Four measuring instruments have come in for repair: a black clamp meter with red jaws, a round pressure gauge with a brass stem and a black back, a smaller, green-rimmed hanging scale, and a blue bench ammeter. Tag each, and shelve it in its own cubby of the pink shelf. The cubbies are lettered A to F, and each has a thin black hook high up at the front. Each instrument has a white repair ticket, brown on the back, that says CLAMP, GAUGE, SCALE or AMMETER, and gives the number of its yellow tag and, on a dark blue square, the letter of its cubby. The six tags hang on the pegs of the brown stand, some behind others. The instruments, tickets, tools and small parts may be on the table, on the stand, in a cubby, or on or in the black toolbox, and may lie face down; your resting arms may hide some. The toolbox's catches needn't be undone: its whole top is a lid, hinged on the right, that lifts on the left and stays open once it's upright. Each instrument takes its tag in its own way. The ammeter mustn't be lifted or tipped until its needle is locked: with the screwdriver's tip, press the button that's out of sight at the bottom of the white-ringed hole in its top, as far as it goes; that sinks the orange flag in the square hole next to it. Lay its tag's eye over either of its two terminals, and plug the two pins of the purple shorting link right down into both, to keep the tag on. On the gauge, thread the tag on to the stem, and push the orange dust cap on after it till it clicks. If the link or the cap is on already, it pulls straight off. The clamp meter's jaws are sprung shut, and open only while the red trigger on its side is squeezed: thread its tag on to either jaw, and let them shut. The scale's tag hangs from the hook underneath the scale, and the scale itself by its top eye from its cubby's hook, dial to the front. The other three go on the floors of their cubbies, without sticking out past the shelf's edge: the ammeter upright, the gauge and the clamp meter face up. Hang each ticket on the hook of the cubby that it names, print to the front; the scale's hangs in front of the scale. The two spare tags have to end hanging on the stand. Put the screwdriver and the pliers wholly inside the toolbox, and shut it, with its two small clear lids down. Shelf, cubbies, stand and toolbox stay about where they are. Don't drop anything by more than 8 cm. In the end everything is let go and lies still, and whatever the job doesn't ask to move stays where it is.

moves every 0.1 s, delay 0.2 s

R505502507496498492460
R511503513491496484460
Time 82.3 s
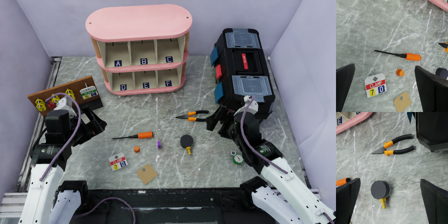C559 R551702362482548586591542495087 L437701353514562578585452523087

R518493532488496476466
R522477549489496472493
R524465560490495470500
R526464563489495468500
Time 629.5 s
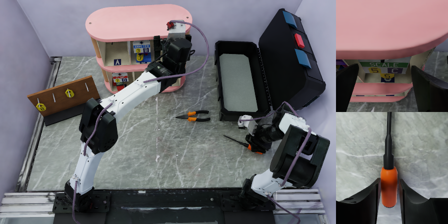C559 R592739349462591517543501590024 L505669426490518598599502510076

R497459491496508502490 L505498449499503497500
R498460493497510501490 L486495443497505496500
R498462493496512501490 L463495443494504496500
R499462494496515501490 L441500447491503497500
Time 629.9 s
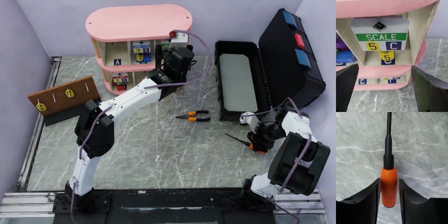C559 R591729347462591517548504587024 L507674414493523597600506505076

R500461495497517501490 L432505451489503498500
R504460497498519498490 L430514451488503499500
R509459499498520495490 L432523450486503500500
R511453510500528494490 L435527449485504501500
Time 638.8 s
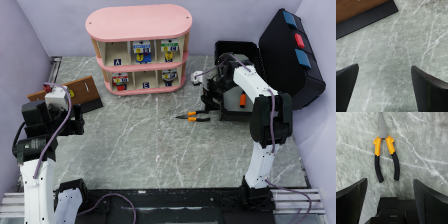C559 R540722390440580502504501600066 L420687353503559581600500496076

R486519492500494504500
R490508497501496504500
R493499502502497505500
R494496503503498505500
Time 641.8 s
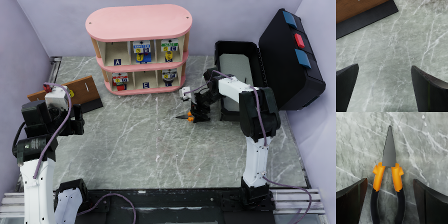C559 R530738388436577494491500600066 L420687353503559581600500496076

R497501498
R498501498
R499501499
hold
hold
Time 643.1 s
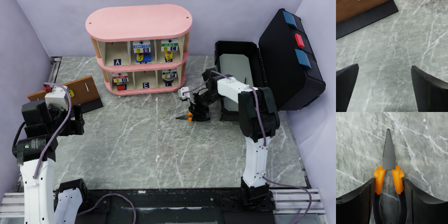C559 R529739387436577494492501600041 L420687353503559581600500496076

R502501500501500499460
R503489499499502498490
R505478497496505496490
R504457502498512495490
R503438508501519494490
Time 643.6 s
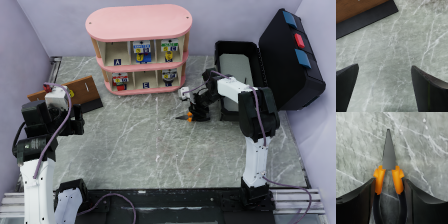C559 R529738386438578493494503600041 L420687353503559581600500496076

R500417516504529497490
R498402523506536500490
R504405527506543502490
R511416529504546502490
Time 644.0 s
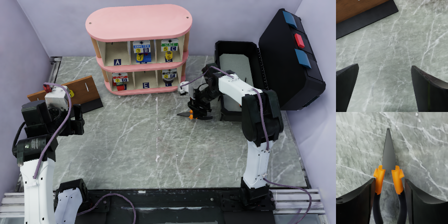C559 R530725388442581505513503599041 L420687353503559581600500496076

R521432531502548503490
R526441535502548503490
R535447540504549503490
R542448544506549503490
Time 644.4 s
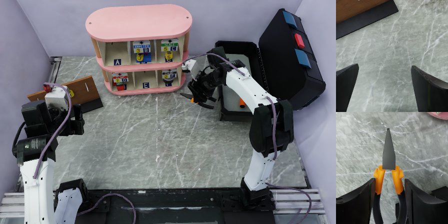C559 R533708395450582528551502586040 L420687353503559581600500496076

R551454550508550503490
R556460553508549502490
R562472556508549502490
R566483560507548501490
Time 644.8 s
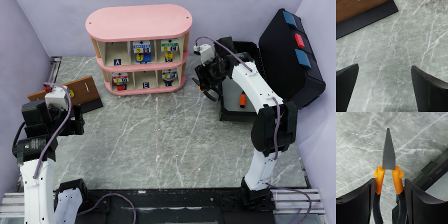C559 R545700406468582548583500556040 L420687353503559581600500496076

R566496559506542501490
R563499561508535501490
R563502560510527501490
R564501561512522501490
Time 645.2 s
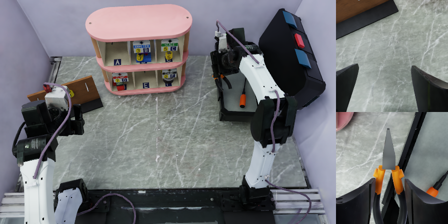C559 R562703421489583555598500520040 L420687353503559581600500496076

R560504561513517501490
R555506560514513500490
R537509554513508499490
R522511549513505499490
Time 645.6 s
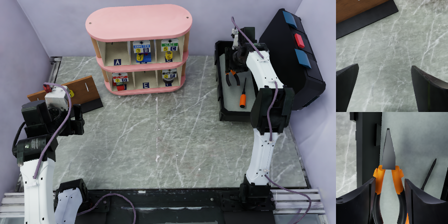C559 R579713434499582557600500502040 L420687353503559581600500496076

R512509540512503499490
R510508535512503499490
R509504526510502499490
R509505518508502499490
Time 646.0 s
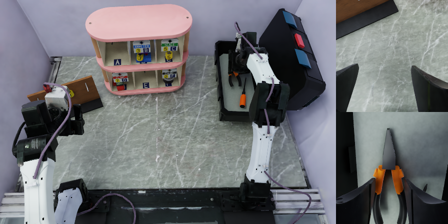C559 R583726442501582558600500499040 L420687353503559581600500496076

R509505512506502499490
R508504509504502499490
R507504506503502499490
R507505504
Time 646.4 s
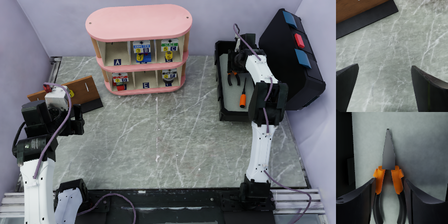C559 R583726445501579562600500499039 L420687353503559581600500496076

R508505504
R508505504
R508505503
R508505503
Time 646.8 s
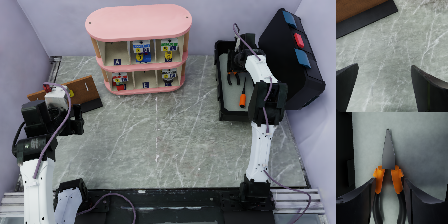C559 R583726445501578562600500499039 L420687353503559581600500496076

R508505503
R505503502500501499490
R502501500
R502501500500501499515
R503501500500501500515
R503501500500501500515
R503500501
R503499502
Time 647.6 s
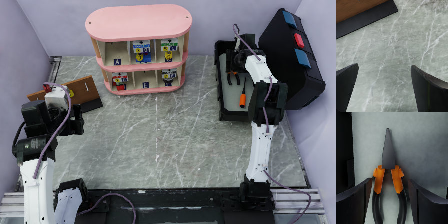C559 R583726445501579562600500499053 L420687353503559581600500496076

R503499502
R503499502
R503491492498501500500
R502484483495501500500
R502471478495501500500
R501455478
R503441477499501499500
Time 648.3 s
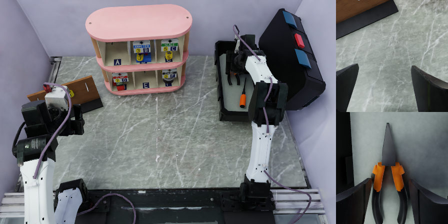C559 R583727442501581559600500499054 L420687353503559581600500496076

R505427481503502497500
R502410483507501495522
R499400483509500493522
R497396479510498492516
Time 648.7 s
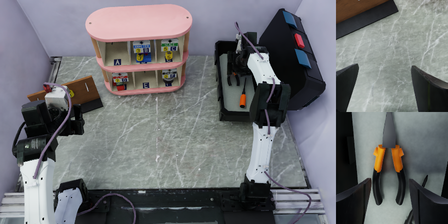C559 R583716435502584554600499498067 L420687353503559581600500496076

R495396474509496490500
R500401466508495488500
R507404461508495487500
R515406459510495486500
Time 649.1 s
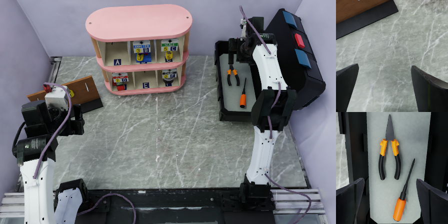C559 R582694432506580560600493499075 L420687353503559581600500496076

R521405460513495485500
R529409457515495484500
R536414454515497483500
R544425450515497483500
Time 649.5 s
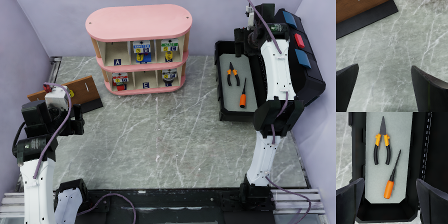C559 R585669421511572568598481504075 L420687353503559581600500496076

R551437448514498483500
R555456448511497484500
R555463453512495484500
R555481457508496488500
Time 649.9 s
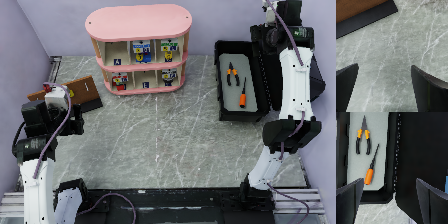C559 R600655404520565573595468502075 L420687353503559581600500496076

R554496458505497492500
R549504473503499496500
R543509485502500499500
R535507498502499500500
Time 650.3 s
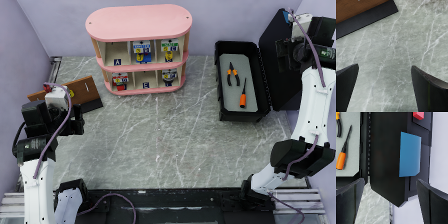C559 R618658390526565571593464498075 L420687353503559581600500496076

R530507503501500501500
R520504506
R511499507502498500500
R503491506504496498500
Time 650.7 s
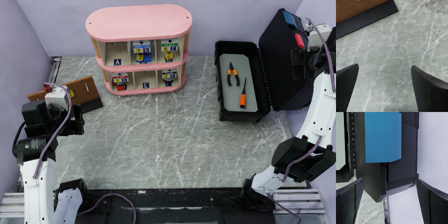C559 R627664388527568568594467496075 L420687353503559581600500496076

R501485504506496497500
R502485503506497497500
R502485503506498497500
R502486502505498497500
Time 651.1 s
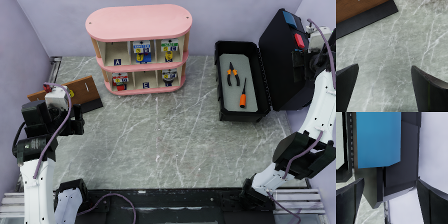C559 R627664389525568568594467497075 L420687353503559581600500496076

R501488501504499498500
R500489500503499498500
R500491499
R500492499
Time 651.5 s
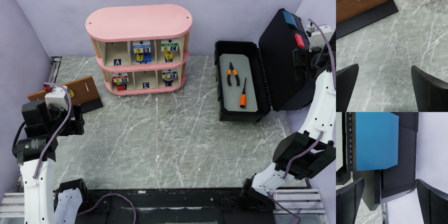C559 R628663390525566570594466498075 L420687353503559581600500496076

R500494499
R500497500
hold
hold
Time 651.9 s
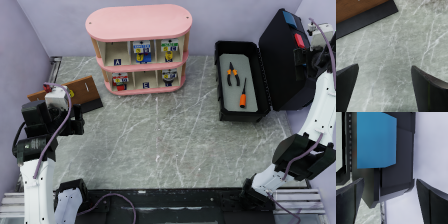C559 R627661390526565572594465498075 L420687353503559581600500496076

hold
R499511500495502500500
R499520500491504499500
R498530500488505498500
R497539500485506498500
R495546500485505500500
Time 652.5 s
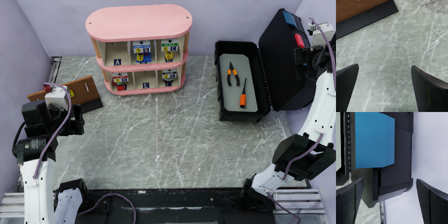C559 R628661390529565570593462497075 L420687353503559581600500496076

R496552498486505501500
R497553498488505502500
R497548500491504501500
R493536502494504498500
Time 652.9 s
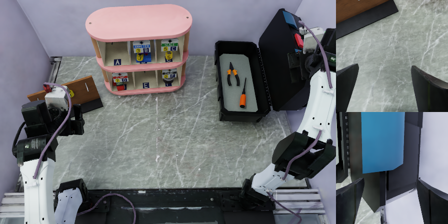C559 R627670389530571563592462499075 L420687353503559581600500496076

R486536500494503497500
R479533499492503493500
R472530498491502491500
R465528498490501488500
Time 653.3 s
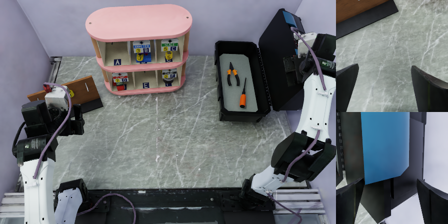C559 R627672390540566564588453494077 L420687353503559581600500496076

R459525497490499487500
R453525496491498484500
R452525496492497483500
R453526496493495481500
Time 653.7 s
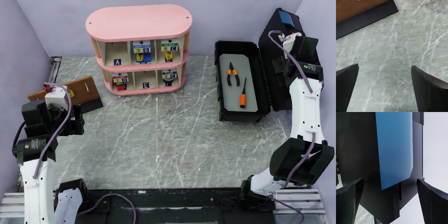C559 R619670391555556562576435492077 L420687353503559581600500496076

R455527496495494481500
R458527496496492482500
R459526496498490482500
R460525496499489484500
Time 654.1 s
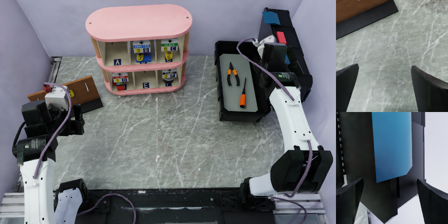C559 R605669391560541569562421494077 L420687353503559581600500496076

R461524496501487485500
R462521497501487485500
R464518497502487485500
R466515498502490485505
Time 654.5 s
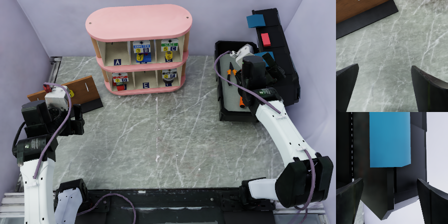C559 R592672391552530580551414498077 L420687353503559581600500496076

R467512498502492484506
R468511499502496484505
R469513498502499484500
R472512499503503483500
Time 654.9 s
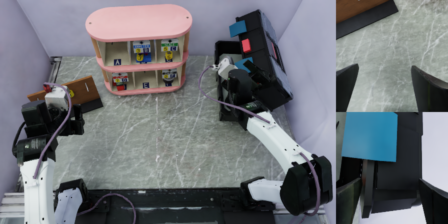C559 R581676391544524586541409505083 L420687353503559581600500496076

R474514498505505484500
R476516498506506485500
R477517497507506487500
R480518496508506488500
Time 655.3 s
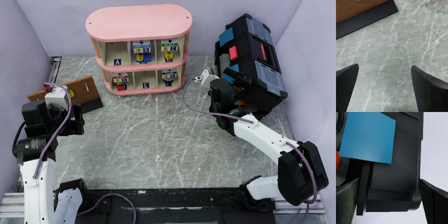C559 R570685392545519587523403509083 L420687353503559581600500496076

R480518496508506489500
R483517496509505492500
R484516495509504494500
R485510495509503499500
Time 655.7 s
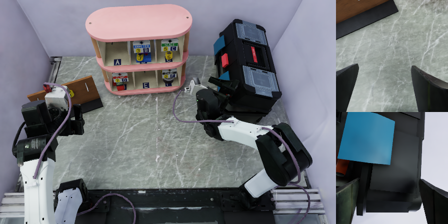C559 R565694393549513586510401510083 L420687353503559581600500496076

R485505495509502501500
R481500495508501502500
R477498495507500502500
R470497496505499501500
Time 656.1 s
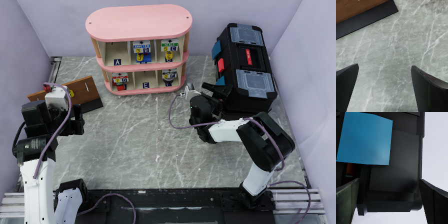C559 R562699393552508585505400506084 L420687353503559581600500496076

R468495497505500501500
R468492498505501501500
R474493498505501502500
R484502495
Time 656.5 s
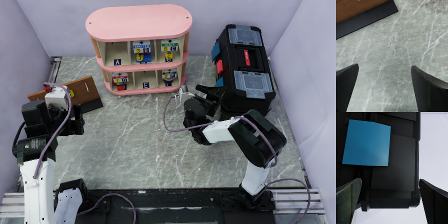C559 R554698393549505587506400503083 L420687353503559581600500496076

R492511493498504496500
R491513494497503495500
R490512494497502496500
R489510494497502496500
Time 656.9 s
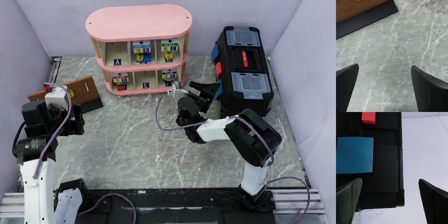C559 R549696394549503587508400499083 L420687353503559581600500496076

R489509494497502497500
R491511494497503496500
R494513494496503495500
R497515494496503495500
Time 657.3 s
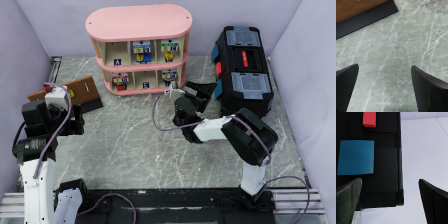C559 R546694394549502587509400498083 L420687353503559581600500496076

R499514494496502495500
R498512494496502496500
R498511494497502496500
R499510495497502497500
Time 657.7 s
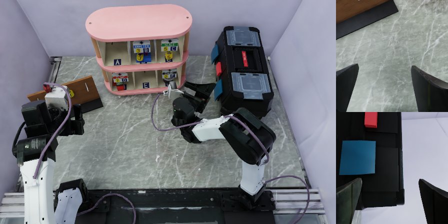C559 R546696393550503587507400499083 L420687353503559581600500496076

R500508496497501497500
R501504498
R501502499
R501502499
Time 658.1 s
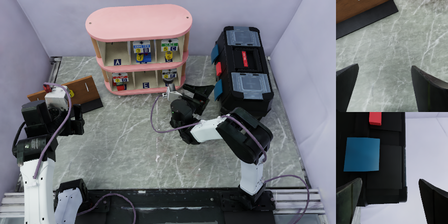C559 R545698392551503586504400501083 L420687353503559581600500496076

hold
hold
hold
hold
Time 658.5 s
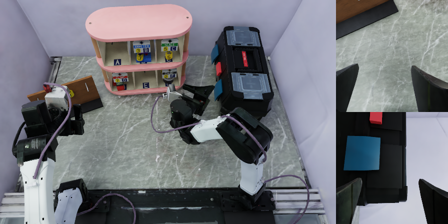C559 R546698392551503586503400502083 L420687353503559581600500496076

hold
R500502495498497508500
R499503490495494516500
R504496477492495528500
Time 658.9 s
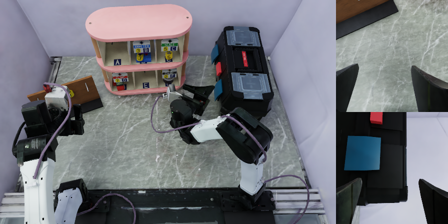C559 R546699392551506586506400503083 L420687353503559581600500496076

R509488467491496537500
R512486459490498543500
R515489453487499546500
R516492448485499547500
